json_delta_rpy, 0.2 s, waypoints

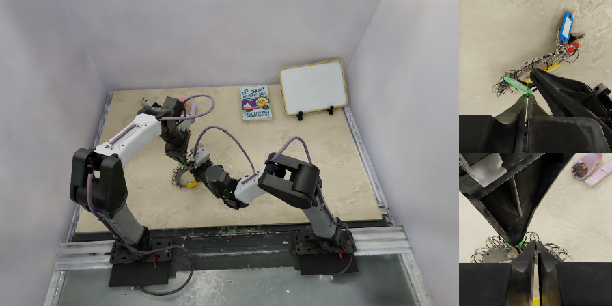R 294 144 91, 78 62 -12, 62 -78 1, 2. L 292 165 112, 13 -21 -97, -21 -96 18, 2. Camera -149 13 879, 52 -2 -86, -4 -100 -1

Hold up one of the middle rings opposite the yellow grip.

{"right": {"position": {"x": 1.2, "y": -0.6, "z": 0.8}, "rotation": {"roll": 0.8, "pitch": 0.0, "yaw": -0.5}, "grip": 0.00}, "left": {"position": {"x": -0.1, "y": 5.4, "z": -2.9}, "rotation": {"roll": 1.4, "pitch": -0.2, "yaw": 0.3}, "grip": 0.00}}
